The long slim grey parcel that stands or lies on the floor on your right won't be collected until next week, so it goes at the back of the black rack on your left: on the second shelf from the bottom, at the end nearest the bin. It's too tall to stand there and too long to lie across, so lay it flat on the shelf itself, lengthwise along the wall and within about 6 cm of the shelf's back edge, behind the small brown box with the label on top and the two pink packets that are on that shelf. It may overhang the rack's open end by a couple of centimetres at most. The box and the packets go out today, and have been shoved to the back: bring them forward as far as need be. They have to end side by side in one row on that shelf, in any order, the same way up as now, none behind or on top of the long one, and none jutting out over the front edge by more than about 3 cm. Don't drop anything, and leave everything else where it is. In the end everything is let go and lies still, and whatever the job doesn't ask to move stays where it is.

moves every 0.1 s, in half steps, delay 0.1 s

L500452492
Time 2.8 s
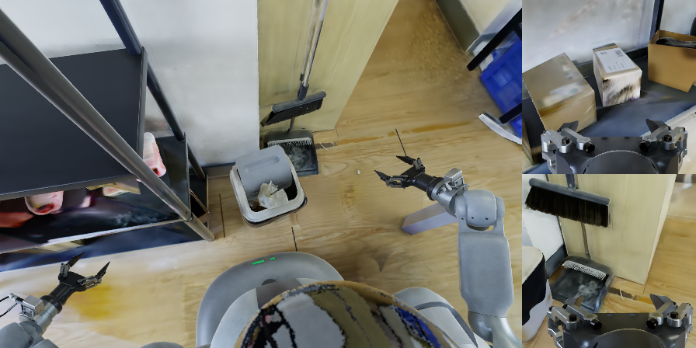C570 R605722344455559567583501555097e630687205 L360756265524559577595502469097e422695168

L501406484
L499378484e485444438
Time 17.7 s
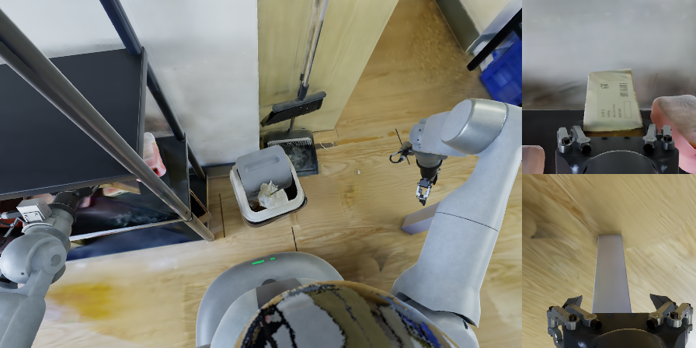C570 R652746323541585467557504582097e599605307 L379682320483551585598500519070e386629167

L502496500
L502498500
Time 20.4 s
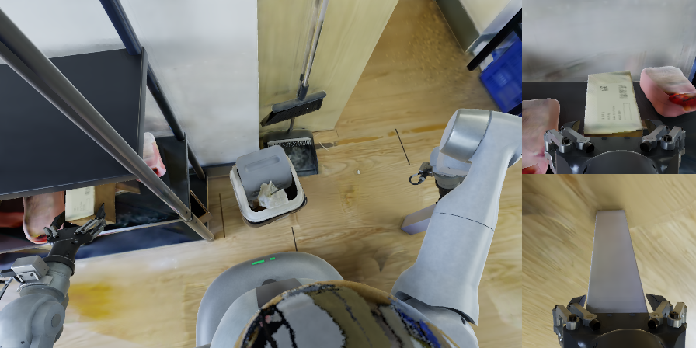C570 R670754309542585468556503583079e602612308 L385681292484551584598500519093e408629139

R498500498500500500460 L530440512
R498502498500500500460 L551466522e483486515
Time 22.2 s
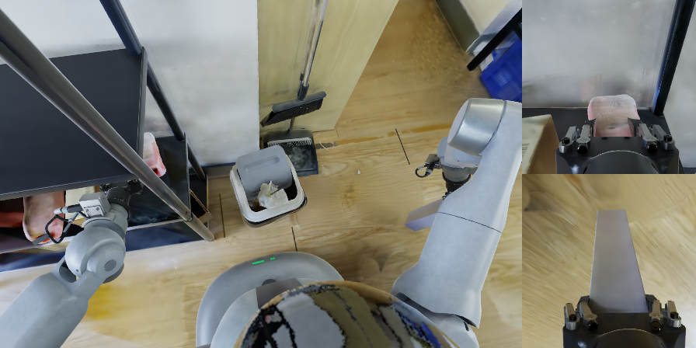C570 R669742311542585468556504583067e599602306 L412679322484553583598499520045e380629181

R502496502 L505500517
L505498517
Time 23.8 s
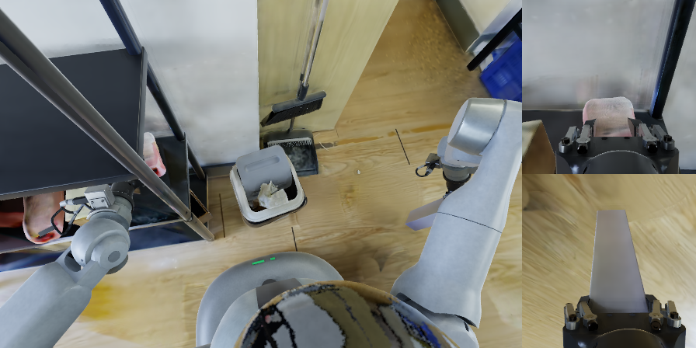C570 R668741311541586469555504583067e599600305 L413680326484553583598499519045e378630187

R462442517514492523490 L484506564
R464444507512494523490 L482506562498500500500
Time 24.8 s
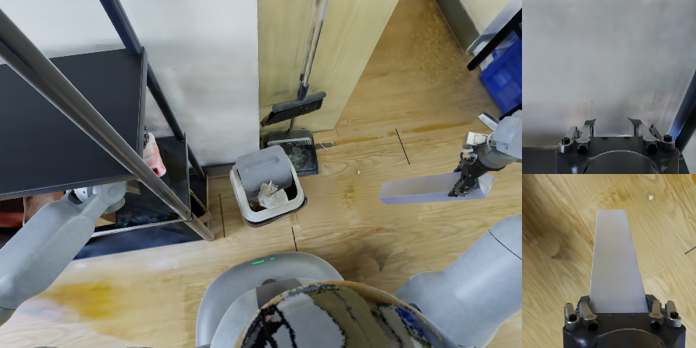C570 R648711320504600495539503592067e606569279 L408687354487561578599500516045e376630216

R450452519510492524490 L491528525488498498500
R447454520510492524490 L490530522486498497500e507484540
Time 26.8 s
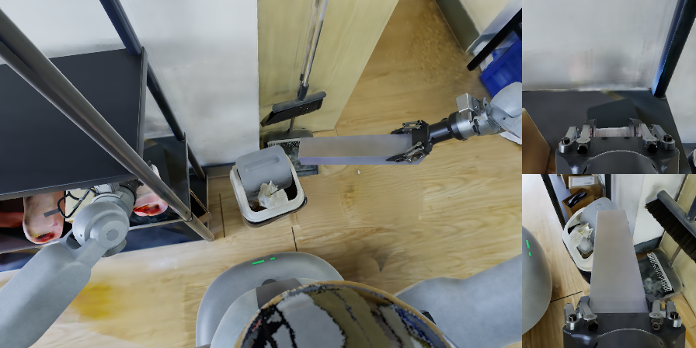C570 R587685338440580506513503599067e618568265 L413690327487566574599500517045e377629194

R419480519504490519490e516520511 L495442485518500501500
R419480519506492520490 L495442475518500501500
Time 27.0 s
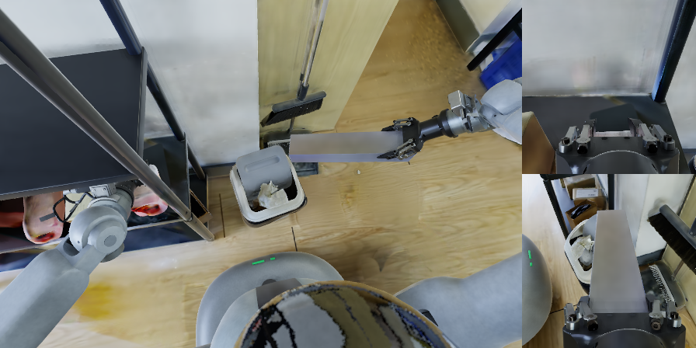C570 R580683339436576505511503599067e619569266 L413686326487562577599500517045e378630190

R417480519504492519490 L491456460512498502500
R415480516505492517490 L493464450510498502500
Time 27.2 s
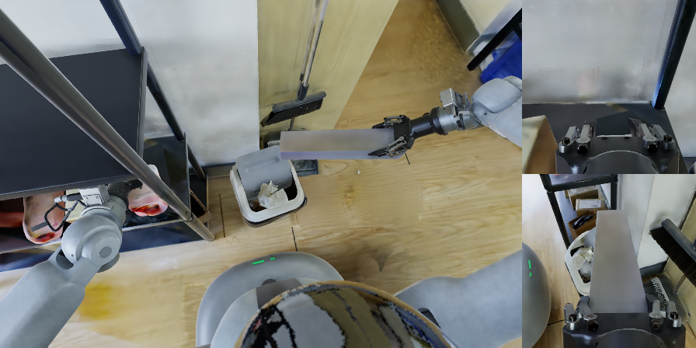C570 R573682341431573504508502600067e620571268 L411681323486558580598500517045e380630183

R416482514505492517490 L492470446508498502500
R416482512503492517490 L490472443506498501500e539524416
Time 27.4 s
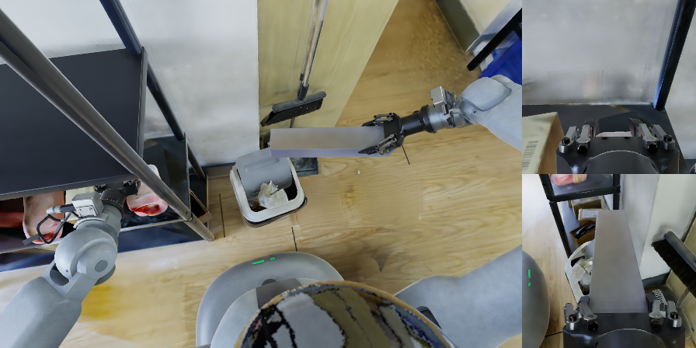C570 R566681342428569503506502600067e620572270 L410678318485555582598500518045e382631175

R417484509503492517490 L488474445506500501500e545524415
R417484511503492515490 L486478444506498501500
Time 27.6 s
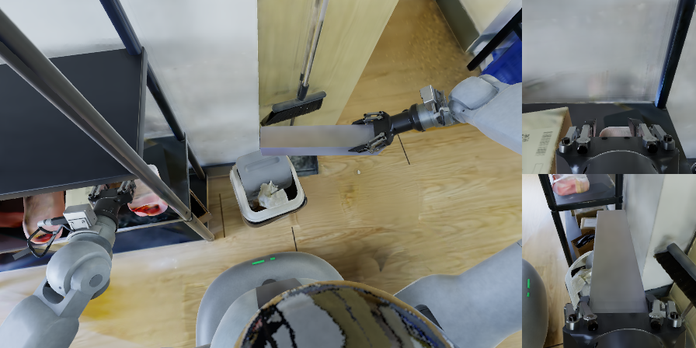C570 R559681343425566501504502600067e619574273 L409675312484553583598500518045e386633166

R415484508503494515490 L480482445
R413484506504494513490 L480484445
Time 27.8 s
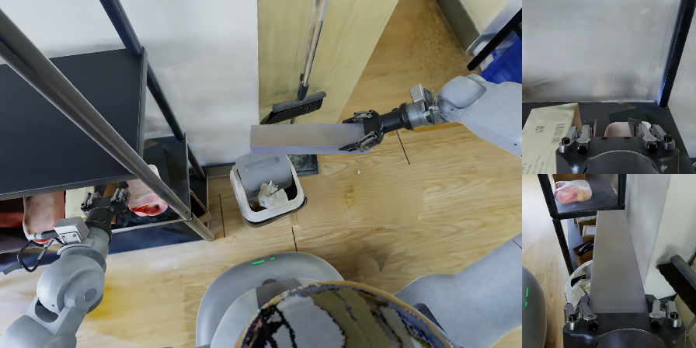C570 R552681344422563500502502600067e618575275 L407673307483552584598500519045e392635157

R414486504502492513490 L472486446502500500500
R414488504502492513490e492520529 L469488447e567468425
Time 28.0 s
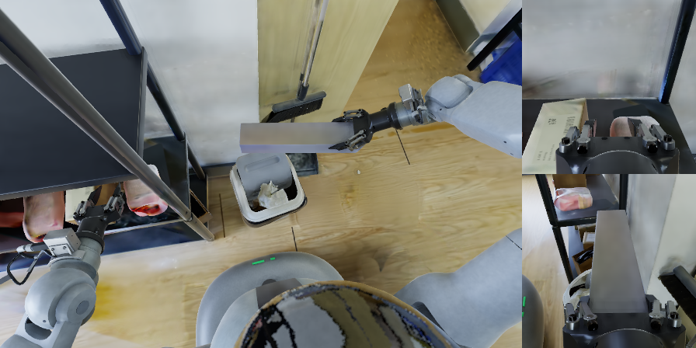C570 R544680344421561499500502600067e617576278 L404671301484552584598500519045e398636150

R415488506504492513490e493520527 L465494447e565452435
R415484506503494515490 L463494448
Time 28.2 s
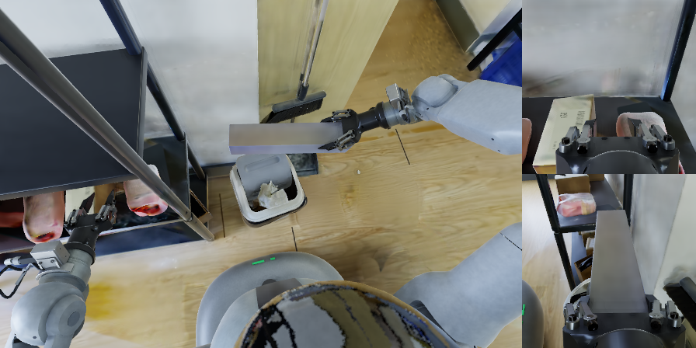C570 R537681344419558497497502600067e615577281 L402671296484551584598500518045e405633142

R422484505502494513490 L460496454
R432484505502494511490 L467496461e551462465
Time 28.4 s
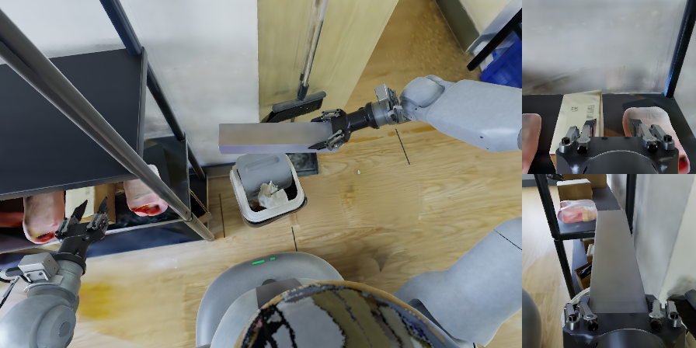C570 R528681344417555495495502600067e613579284 L398670290484551585598500518045e412629136

R444486506502496511490 L472498466e542456473
R464486505502498509490 L481500480
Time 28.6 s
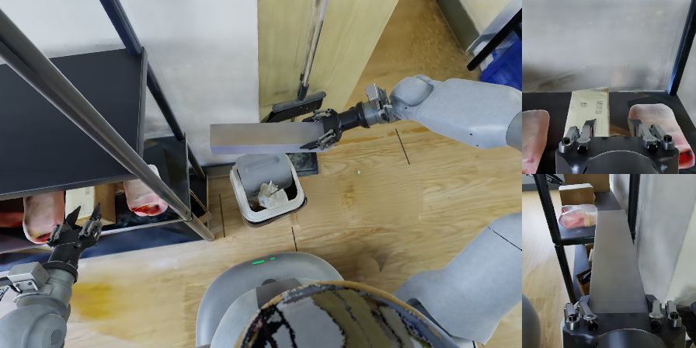C570 R524681344416554494494502600067e612580286 L396670288484551584598500518045e415627134

R469486504503498507490 L485498485
R466484506503498507490 L487496485
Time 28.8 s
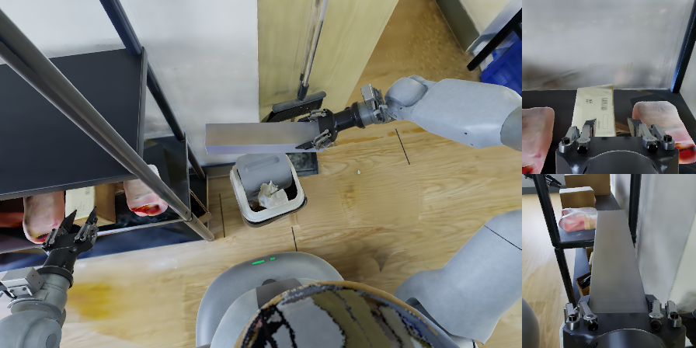C570 R522681344415553493493502600067e611580287 L394670286484551584598500518045e418625133

R464484505502498509490e500512508 L483496482
R470484507503498507490e505512507 L487498485
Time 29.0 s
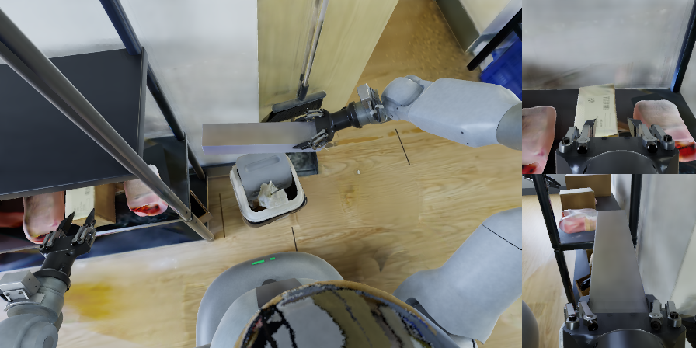C570 R519681344415552493493502600067e610581288 L393670284484551584598500518045e419625132

R477486506503498507490 L488498488
R477484506503498507490 L490498490
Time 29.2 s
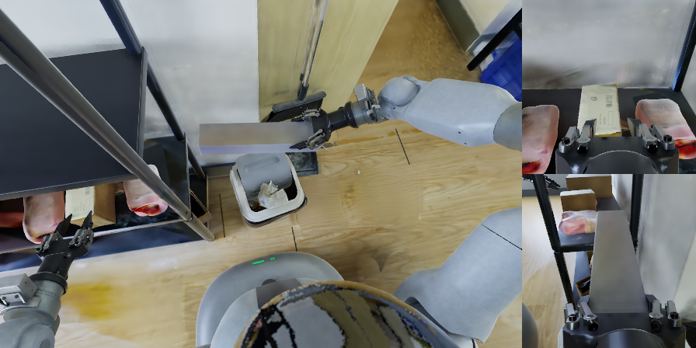C570 R518681344415552492492502600067e610582289 L392670283484551584598500518045e421625131

R477486506503500507490 L490498490
R475484505503500507490 L490496488e516488493
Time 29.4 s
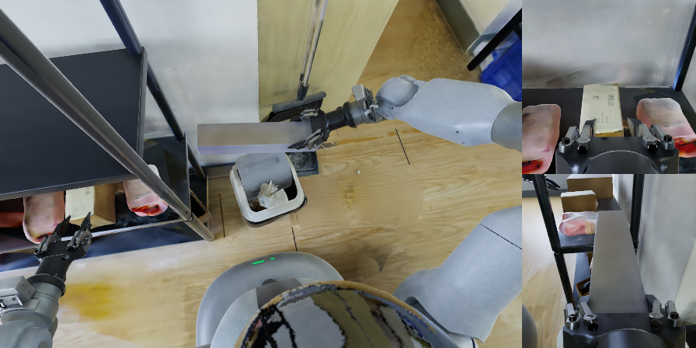C570 R516681344414551492492502600067e610582289 L392670282484551584598500518045e422624130

R479484504503498507490 L491496492e513488494
R484486501501498506490 L494498497
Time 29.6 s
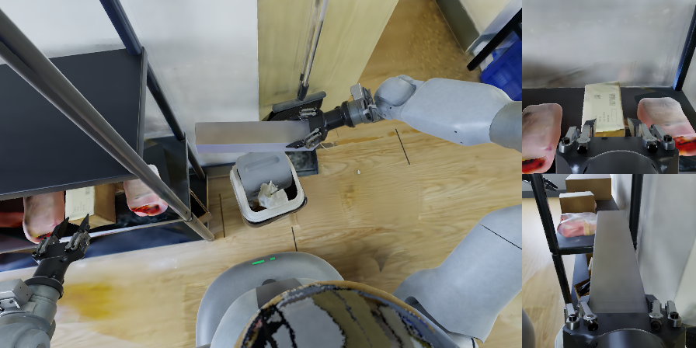C570 R515681345414551492492501600067e610582290 L391669281484551584598500519045e423624130

R489486504
R491486504
